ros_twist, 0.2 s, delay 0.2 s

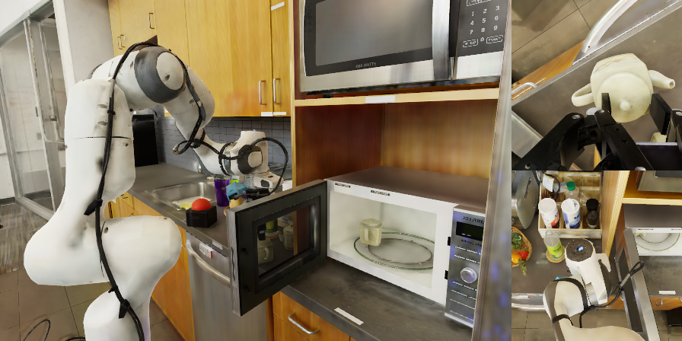R 542 102 91, 2 -5 -100, 70 71 -2, 43. Camera -231 -559 504, 74 65 -19, 65 -76 -4

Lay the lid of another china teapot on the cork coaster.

twist: {linear: {x: 0.000, y: 0.001, z: 0.002}, angular: {x: 0.01, y: 0.01, z: -0.02}}
gripper: {position: 0.000}
